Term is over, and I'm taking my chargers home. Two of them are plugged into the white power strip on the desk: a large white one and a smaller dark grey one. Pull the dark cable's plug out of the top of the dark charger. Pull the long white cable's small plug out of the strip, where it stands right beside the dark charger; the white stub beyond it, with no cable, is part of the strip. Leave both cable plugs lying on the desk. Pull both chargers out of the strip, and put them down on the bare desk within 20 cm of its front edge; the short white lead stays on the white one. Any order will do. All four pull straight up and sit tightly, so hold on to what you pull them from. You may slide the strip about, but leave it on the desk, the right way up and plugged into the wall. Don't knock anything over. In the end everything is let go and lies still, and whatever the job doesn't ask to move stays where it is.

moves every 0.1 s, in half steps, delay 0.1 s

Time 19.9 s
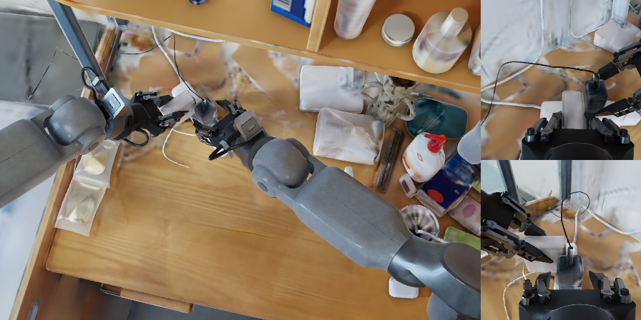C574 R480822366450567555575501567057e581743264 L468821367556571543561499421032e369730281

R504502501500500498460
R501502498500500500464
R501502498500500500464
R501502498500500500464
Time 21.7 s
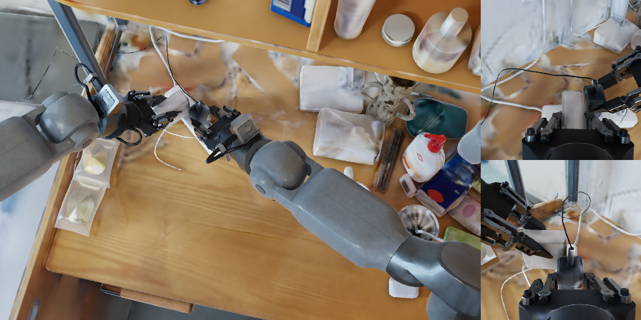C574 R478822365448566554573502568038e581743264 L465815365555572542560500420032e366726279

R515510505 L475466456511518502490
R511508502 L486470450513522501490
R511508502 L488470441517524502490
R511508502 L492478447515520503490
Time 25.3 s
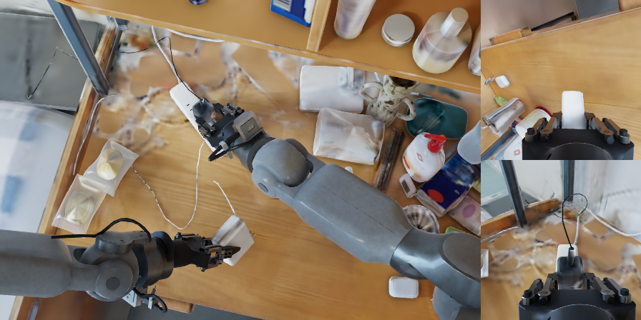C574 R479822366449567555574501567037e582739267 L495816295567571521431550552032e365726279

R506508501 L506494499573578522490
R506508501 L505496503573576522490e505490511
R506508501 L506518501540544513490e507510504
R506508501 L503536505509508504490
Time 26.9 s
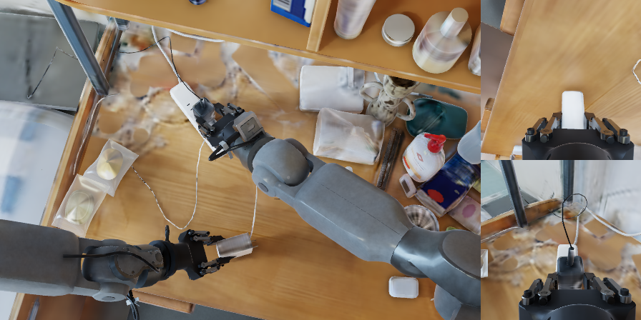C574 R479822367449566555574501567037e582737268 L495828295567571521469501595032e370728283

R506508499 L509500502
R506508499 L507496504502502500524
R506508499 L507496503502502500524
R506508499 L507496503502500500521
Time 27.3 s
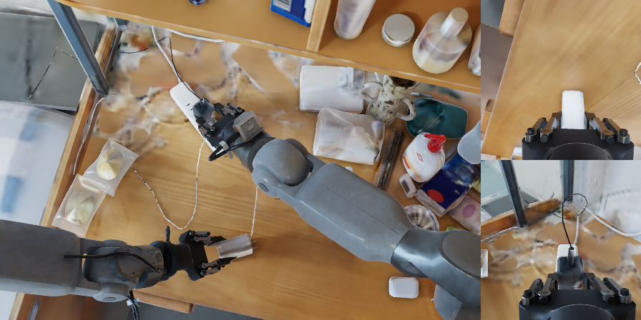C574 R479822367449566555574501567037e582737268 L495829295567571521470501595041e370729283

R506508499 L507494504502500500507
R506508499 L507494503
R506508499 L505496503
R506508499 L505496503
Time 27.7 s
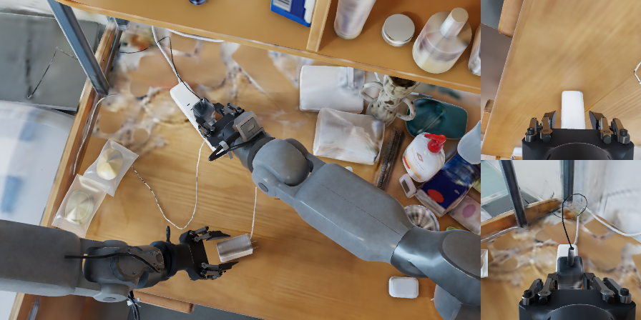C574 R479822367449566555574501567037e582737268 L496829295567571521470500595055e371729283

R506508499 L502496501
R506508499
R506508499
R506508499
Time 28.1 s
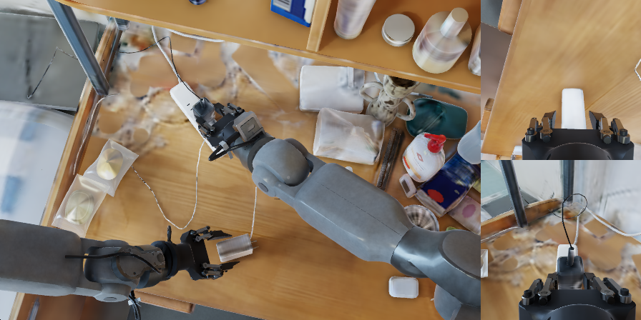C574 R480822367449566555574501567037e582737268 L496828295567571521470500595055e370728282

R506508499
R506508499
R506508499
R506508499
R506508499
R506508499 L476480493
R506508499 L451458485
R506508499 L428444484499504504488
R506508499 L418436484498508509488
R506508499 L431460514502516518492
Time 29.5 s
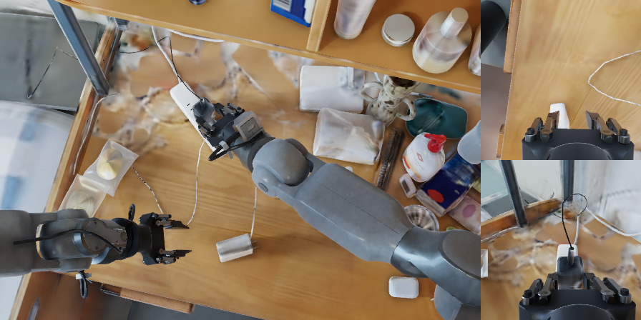C574 R480822367449566555574501567037e582737268 L473817299552584511488494599044e357710275

R506508499 L462502556505524530500e514494525
R506508499 L461502554505522530500e520494532
R506508499 L461502554505522530500
R506508499 L458504551503524530500
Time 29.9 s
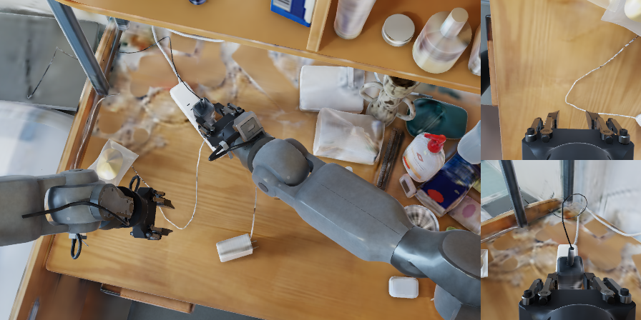C574 R480822367449566555574501567037e582737268 L465818308534594506507491599044e361708281

R506508499 L458504551503522530500
R506508499 L456504551505522530500
R506508499 L458506549503522530500e554448565
R506508499 L456506549503522532500e563438569
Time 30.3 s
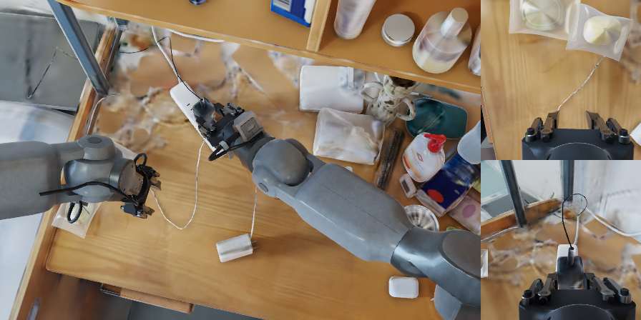C574 R480822367449566555574501567037e582737268 L457819318514599504526492596044e368703291

R506508499 L451504555506524534500
R506508499 L450516549503522530500
R506508499 L453526546502522528500
R506508499 L463548533502512518500e561478541
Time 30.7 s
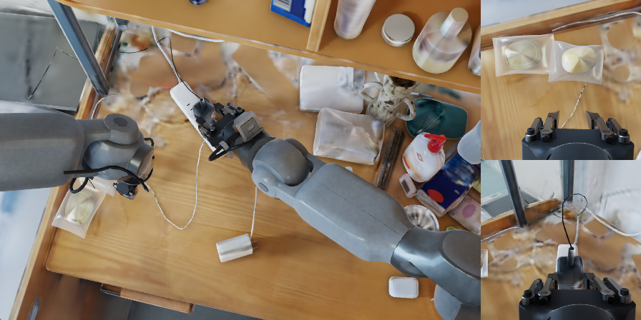C574 R480822367449566555574501567037e582737268 L448821327492600506544498590044e380695302

R506508499 L475564518499502506500e553492533
R506508499 L475546508
R506508499 L484532504
R506508499 L494532501e528498516
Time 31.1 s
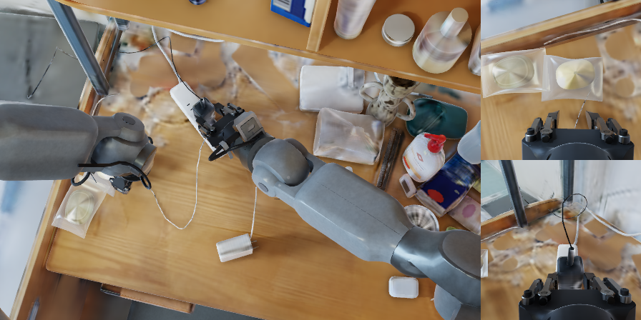C574 R480822367449566555574501567037e582737268 L444830331488599507546500589044e389693308

R506508499 L489524505e530484516
R506508499 L476508512
R506508499 L477500518500492502500
R506508499 L481502515500482500500e512484506
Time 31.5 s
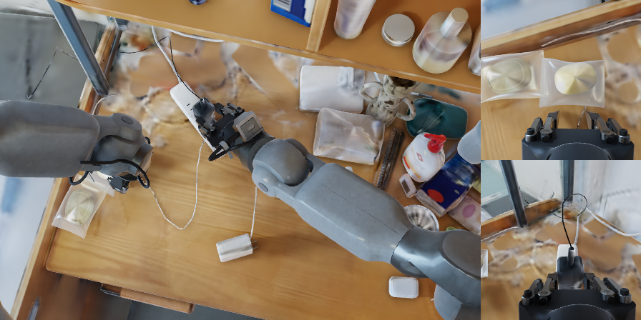C574 R480822367449566555574501567037e582737268 L442833332487599507546500589044e392692309

R506508499 L483502516500478500500e516482507
R506508499 L480500519500478502500
R506508499 L482500519500476502500
R506508499 L484502518502476500500
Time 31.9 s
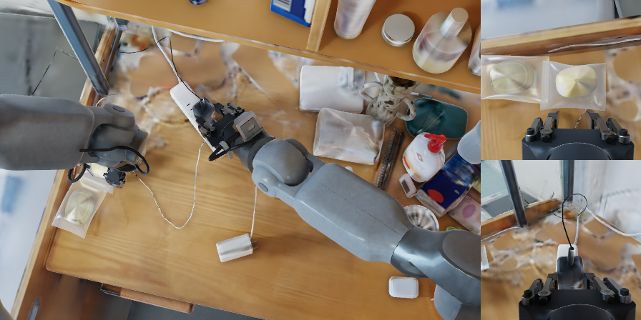C574 R480822367449566555574501567037e582737268 L438833335486599504531500595044e393690310

R506508499 L484502518502478500500
R506508499 L483502516500478500500e507494503
R506508499 L490502511500486500500e514490507
R506508499 L494500508
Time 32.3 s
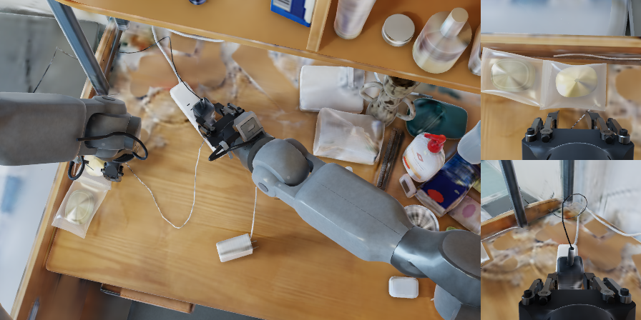C574 R480822367449566555574501567037e582737268 L436834338487599503516500599044e392691309

R506508499 L508496498
R506508499 L520488497
R506508499 L526466496
R506508499 L526446496
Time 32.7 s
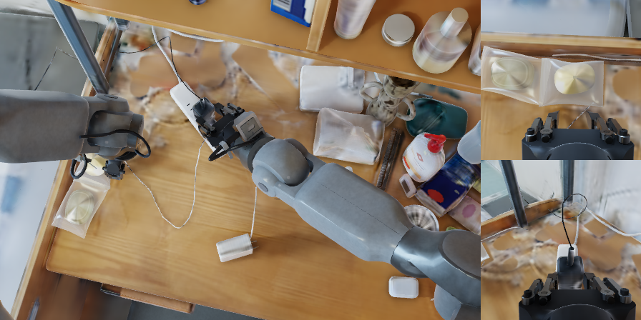C574 R480822367449566555574501567037e582737268 L437832339486599503515499599044e393688310

R506508499 L524440497e516442500
R506508499 L519442495e521438501
R506508499 L508466498
R506508499 L499492496
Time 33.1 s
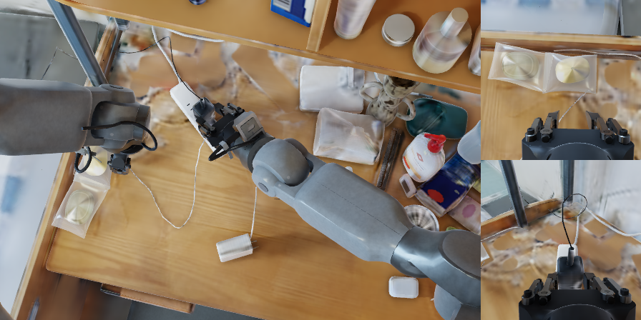C574 R480822367449566555574501567037e582737268 L442820339486599503515499599044e395680310

R506508499 L496504493
R506508499 L499502496
R506508499 L499502496
R506508499 L499502496
R506508499 L499502496
R506508499
R506508499
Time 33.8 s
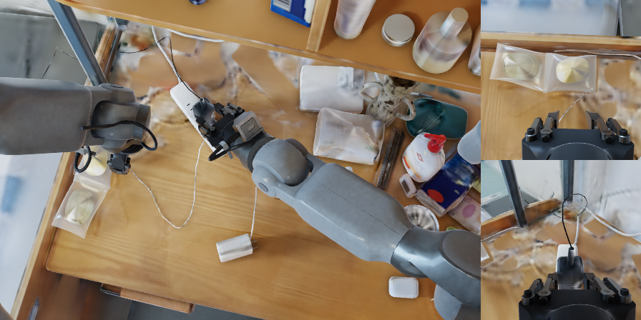C574 R480822367449566555574501567037e582737268 L441820338486599503515499599044e395678310

R506508499
R506508499
R506508499 L508494506503494493482
R506508499 L517488510503486485482
R506508499 L527480518507480476488
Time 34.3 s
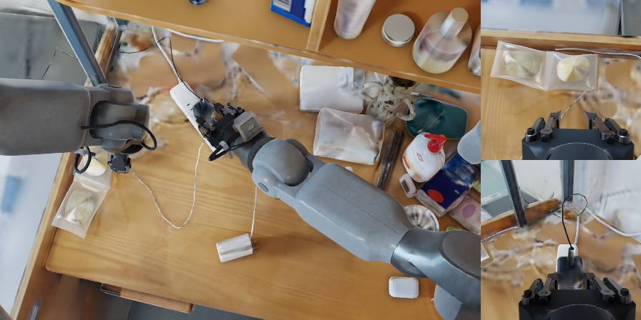C574 R480822367449566555574501567037e582737268 L442819338489599503512499599034e393679309

R506508499 L533476525508478472500e462490476
R506508499 L534474523508476472500e466488477
R506508499 L529472526511476475500
R506508499 L529474520508478473500
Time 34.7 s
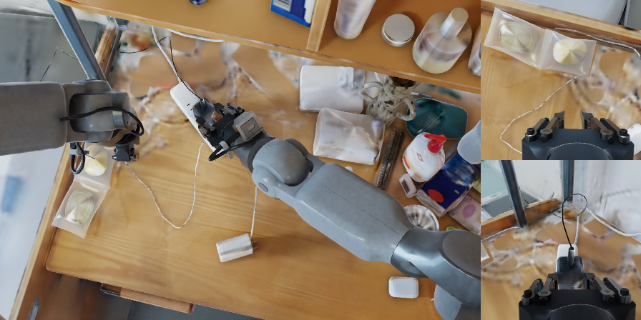C574 R480822367449566555574501567037e582737268 L448815343507599508494493600027e385678304

R506508499 L536474520508478472500
R506508499 L534476521508476472500
R506508499 L534476521508476472500e465512473
R506508499 L532474521508476472500e469512474
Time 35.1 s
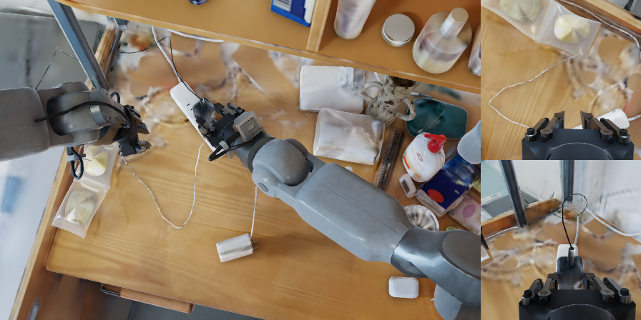C574 R480822367449566555574501567037e582737268 L455810347525596516476490596027e376682298

R506508499 L529474520508478472500
R506508499 L529476520508476472500
R506508499 L531476519508476473500
R506508499 L531474519508478473500
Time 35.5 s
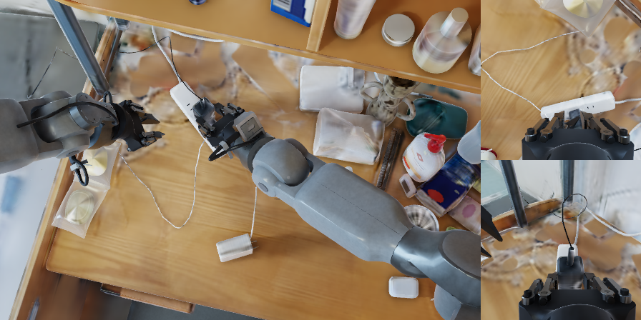C574 R480822367449566555574501567037e582737268 L461805351540588527457492590027e370686293

R506508499 L532474521508478472500
R506508499 L530476522508476472500
R506508499 L530476522508476472500
R506508499 L539500528506484480500
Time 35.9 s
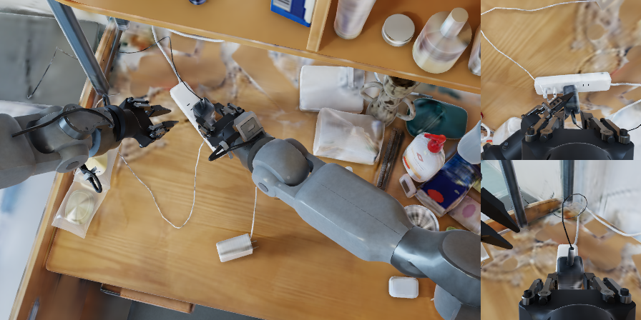C574 R480822367449566555574501567037e582737268 L467800356551576539442497581027e367691291

R506508499 L543520535504490489500
R506508499 L539522534503494493500
R506508499 L526522531e526528523
R506508499 L518522526e521526518
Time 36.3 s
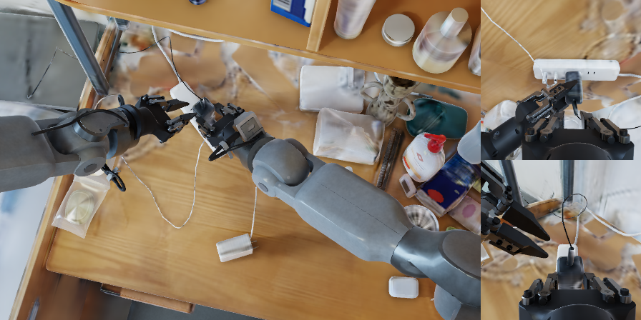C574 R480822367449566555574501567037e582737268 L475803361555571544436501577027e372695296

R506508499 L516518525
R506508499 L513512522
R506508499 L510508518
R506508499 L506508515
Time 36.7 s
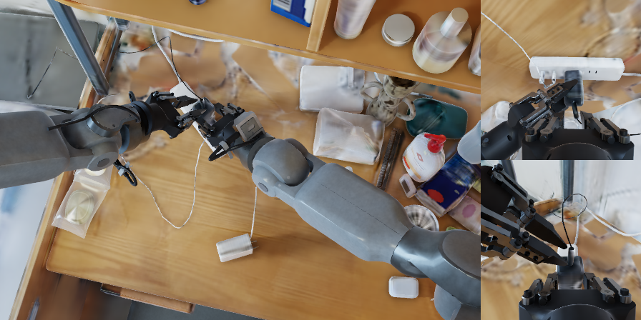C574 R480822367449566555574501567037e582737268 L479807364555571544436501577027e376699299

R506508499 L505506513
R506508499 L505504511
R506508499 L505504511
R506508499 L505504511
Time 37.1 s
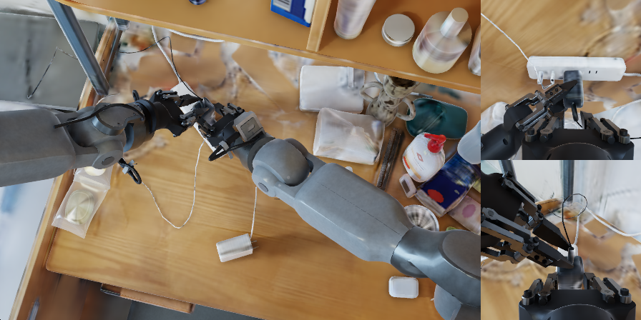C574 R480822367449566555574501567037e582737268 L480808365555571544436501577027e378700300

R506508499 L504504509
R506508499 L504502509
R506508499 L502500508
R506508499 L501496506
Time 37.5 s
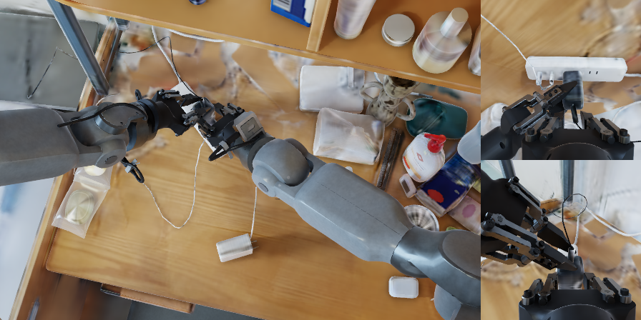C574 R480822367449566555574501567037e582737268 L481810366554571544436501577027e379701301

R506508499 L501496506500498500473
R506508499 L501496506500498500473
R506508499 L501498504502500500484
R506508499 L502498500502502500492
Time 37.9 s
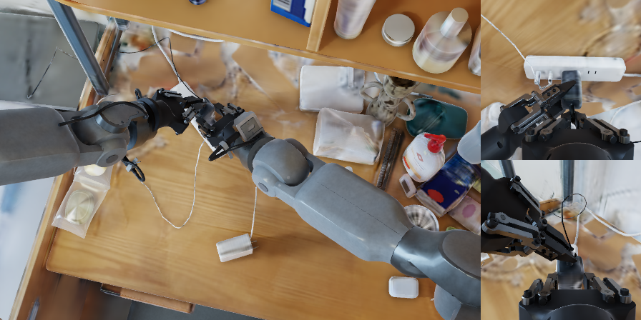C574 R480822367449566555574501567037e582737268 L481810367554571545435501576009e380701301

R506508499 L502498500500500500492
R506508499 L500498500500500500492
R506508499
R506508499
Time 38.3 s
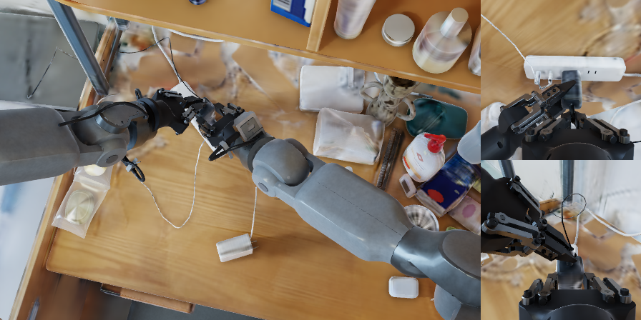C574 R480822367449566555574501567037e582737268 L481810367554571545436501576009e379701301

R506508499
R506508499
R506508499
R506508499
R506508499
R506508499
R506508499 L500480500
R506508499 L500460500
R506508499 L498450499
R506508499 L489454498
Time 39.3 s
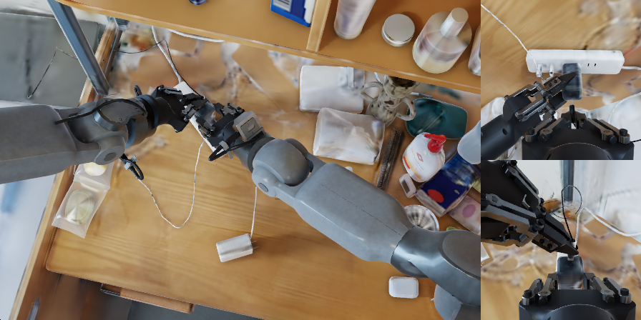C574 R480822367449566555574501567037e582737268 L481804366555571545436500577008e377698300

R506508499 L463482490
R506508499 L440508481
R506508499 L425526476
R506508499 L431532479e459516458
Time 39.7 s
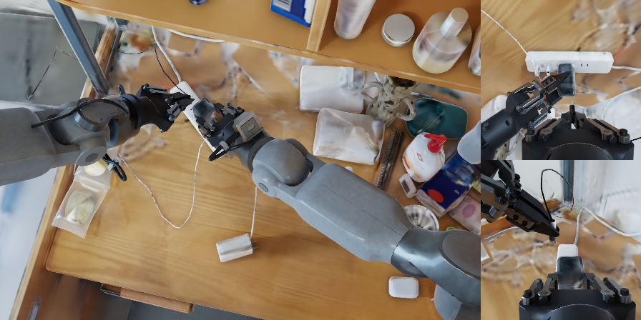C574 R480822367449566555574501567037e582737268 L473800364555570545436500577008e371696294

R506508499 L436538482e467520463
R506508499 L436546480
R506508499 L455532490
R506506499500502498524 L463546492
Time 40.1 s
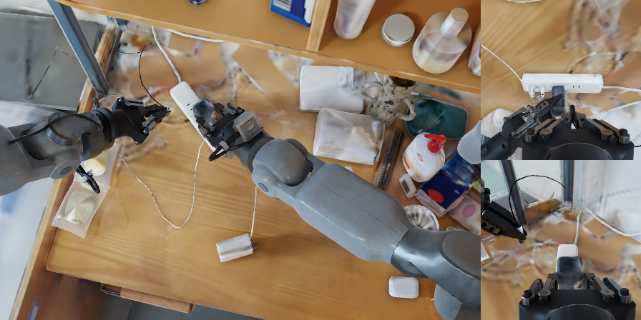C574 R480822367449566555574501567037e582737268 L462806360555570545436501577008e365699288

R506504499500502498524 L468562493
R501500498498500500521 L458580487
R492488502500498502506 L469556491
R493486504 L476554493
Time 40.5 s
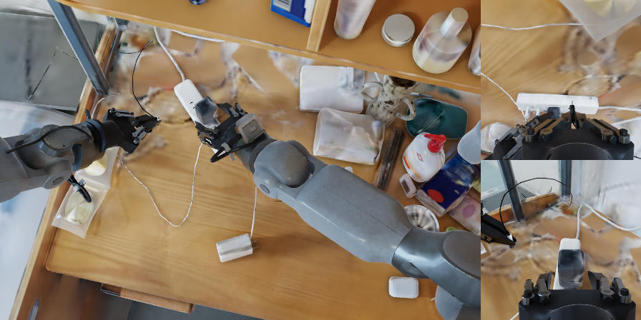C574 R481824366451568554575501567060e582737267 L456816358555570545436501577008e365702288

R493486506 L478564495
R491488504 L475566491e509534504
R503468487 L479550497e506530501
R517448469 L490536502
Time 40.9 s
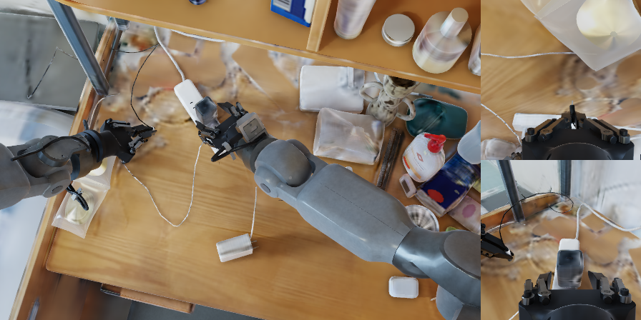C574 R482823365451568554574500567060e583737267 L453827357555571545436501577008e367707289

R517458477 L495524503
R519468477498504499474 L494514501499498502532
R516472470493504496474 L493506504498498500532
R509466469495502497483e522468499 L496506501500500500526
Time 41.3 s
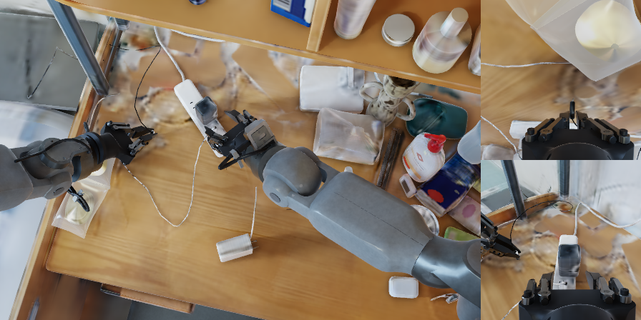C574 R487818359453570553575500566045e589734264 L453830357555571545436501577022e368709290

R510470479498504499500e519466504 L495506503500498502508
R505480485 L494506501
R501490485495500497500 L498504499
R500494484493502496500
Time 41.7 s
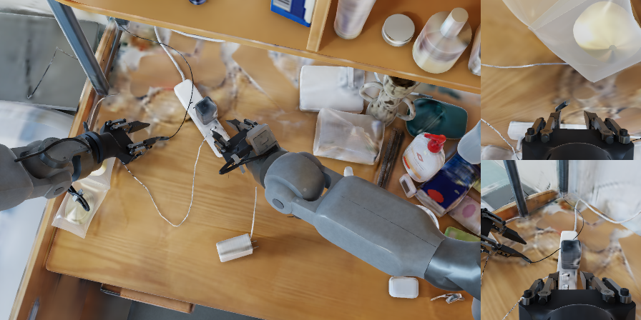C574 R489814354456573552577501564035e592729264 L453830358554571545435501576038e369709290

R497490488495504497500
R491490490498502499500e497470521
R492490492498500499500e496462526
R494490493497500497500
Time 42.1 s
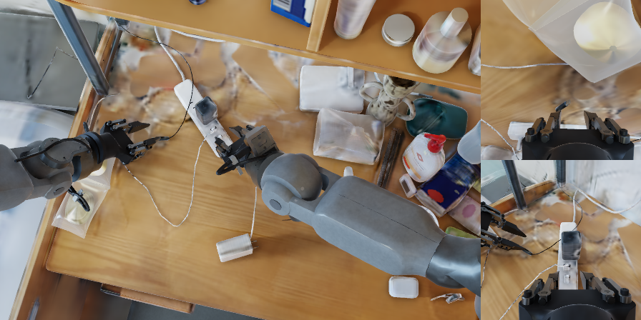C574 R491815351460577550579501562035e593727265 L452830358554571545435501576038e369709290

R494490493
R489494490498500499500
R492494492e494470520
R489492498e494470520
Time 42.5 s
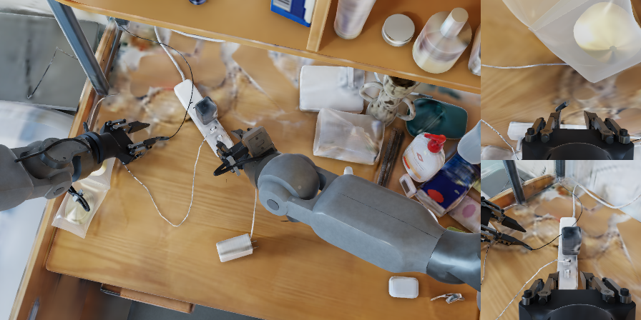C574 R491815349462579548579501561035e592724267 L452830358554571545435501576038e369709290

R494490501
R492492502
R492494500
R492494500
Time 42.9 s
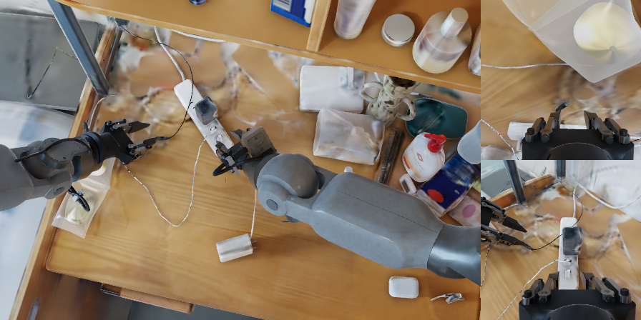C574 R491815349462579548579501561035e592721269 L452830358554571545435501576038e369709290

R492494500
R492494500
R496496501
hold
hold
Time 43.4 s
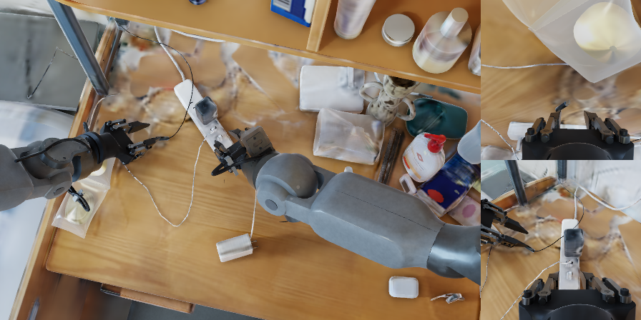C574 R491814349462579548579501561035e592721269 L452830358554571545435501576038e368709290

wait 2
L504470501500502500517
L508440500500502500517
L508450506501500498511
Re495478514 L526458504
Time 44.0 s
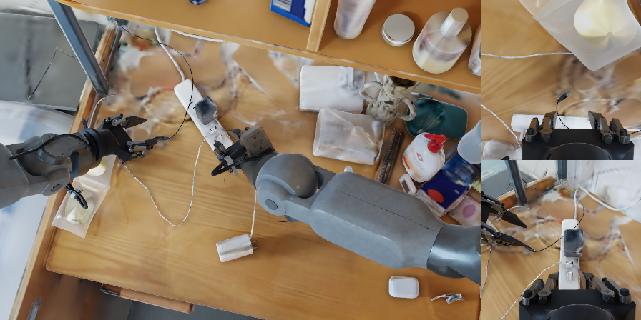C574 R491814349462579548579501561035e592720269 L453824358554572545436501577053e366706288

Re493474516 L538452505500504500500
L547440509
R492516510498506500500 L554448512501504498500
R484532520498510500500 L563460508501506498500e511504512
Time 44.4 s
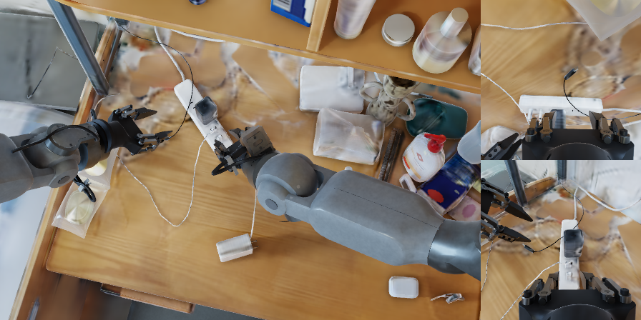C574 R491814350462579548579501561035e591718271 L460816358555572543437501578054e366703289

R481538523498510500500 L566462511502506500500e514506515
R481540523e461508528 L559488517
R483538524e463502525 L552508521
R490532519 L538518520500502500500
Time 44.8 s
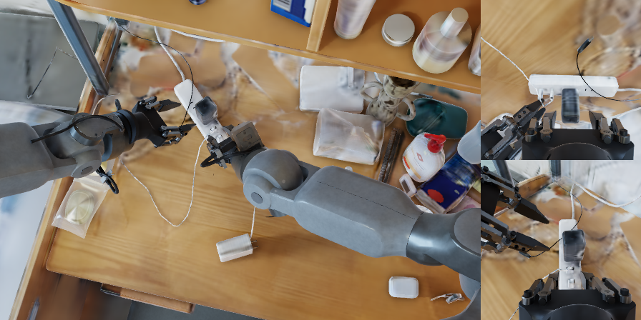C574 R487821354464579549582502557035e585722274 L473811360556571542440501580054e370704293

R493524516 L523518521
R494520512 L517518521
R496518511 L512518516
R498514511 L509514514
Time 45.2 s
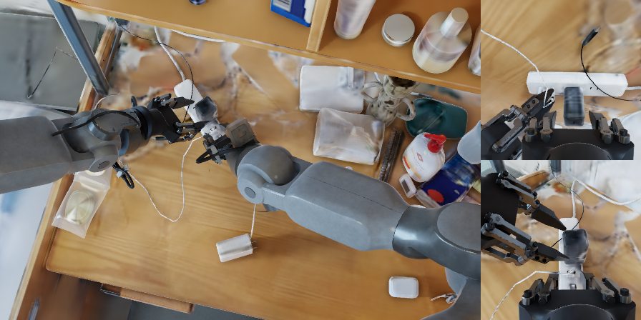C574 R485825357464579549582502557035e581724276 L478816363557571541440501580054e376707298

R499510506 L505508511
R501504504 L504504509
R503502503 L506504509
R505502503 L508506508
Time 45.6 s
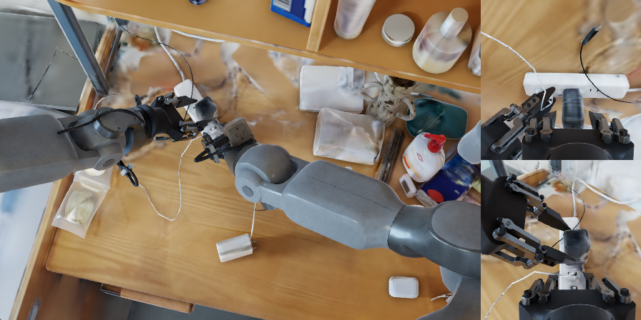C574 R484827358464579549582502557035e579724277 L480818365556571541440501580054e378709299

R505502503 L506506507
R503500503 L504504507
R501498504 L504504509
L504502507
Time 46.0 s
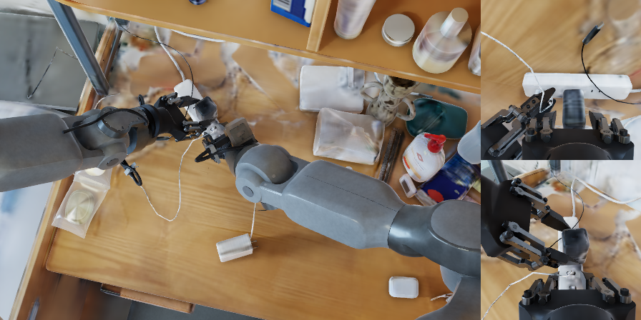C574 R485827358464579549582502557035e579724277 L481819366556571541440501580054e380710300

L501500504
L501498504
R500500500500500500466 L501498504501500498460
R500500500500500500466 L501498504501500498460
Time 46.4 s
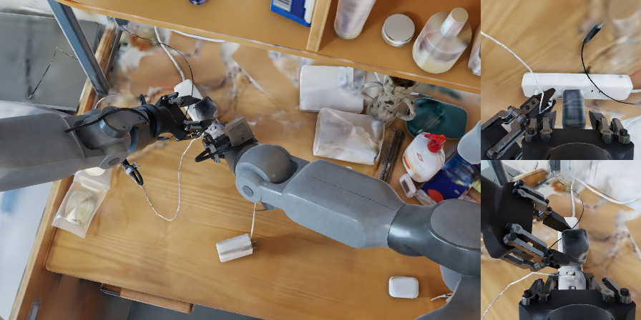C574 R485827358464579549582502557029e579724277 L481819366557571541440501580049e380710300

R500500500500500500478 L499500502500500500460
R500500500500500500489 L499500502500500500466
R500500500500500500489 L499500502500500500466
R500500500500500500489 L498500500500500500466
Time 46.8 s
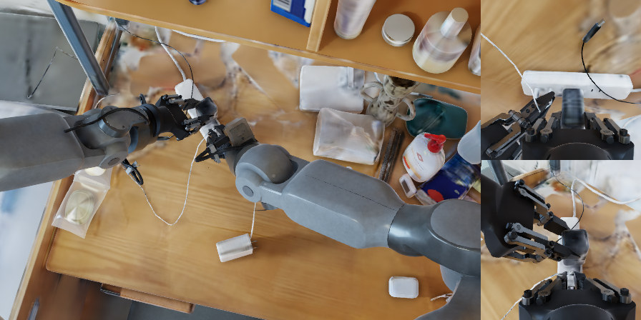C574 R485827358464579549582502557013e579724277 L482819366557571541440501580035e380710300

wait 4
L498504500
L498508500
R500482500 L498508500
R500464500 L498506500
R493452496 L496506501
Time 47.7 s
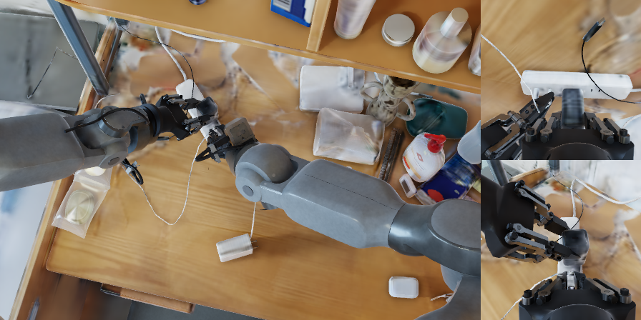C574 R485826358465580549583501556013e579723277 L482819366558570541441502581034e381711300

R488448491 L494506501
R475478465 L496506499
R465500449 L496506499
R456514436 L496506499
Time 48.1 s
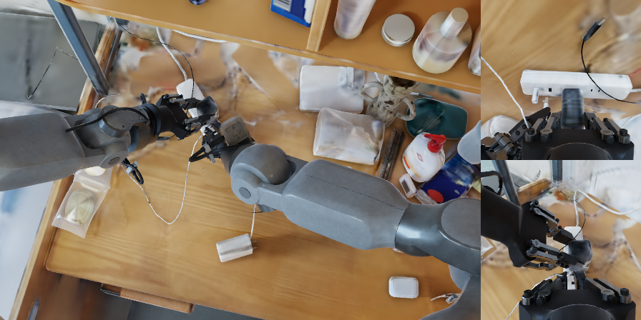C574 R483819355465579551583501556013e581721277 L482819367558570542441501580034e381711301

R469512454 L496506499
R478522468 L496506499
R484530477 L496506499
R483536473 L496506499
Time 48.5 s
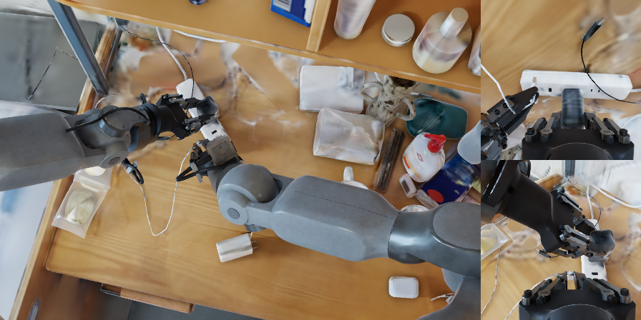C574 R477821347465579550583501556013e580724277 L482819367558570542441501580034e381711301

R486530476 L496506499
R490524482 L496506499
R492520485 L495506497
R496518491 L495506497
